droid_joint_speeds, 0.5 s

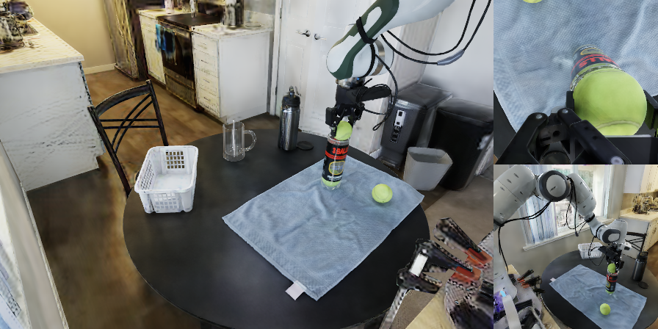R joints -15 51 -4 -91 5 140 -9, 645 -217 238, -3 0 -100, 20 98 0, 65. Camera 63 635 744, 67 -51 -55, -60 -80 1

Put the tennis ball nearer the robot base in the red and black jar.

[0.00, -0.02, 0.00, -0.03, 0.00, 0.02, 0.00, 0.00]
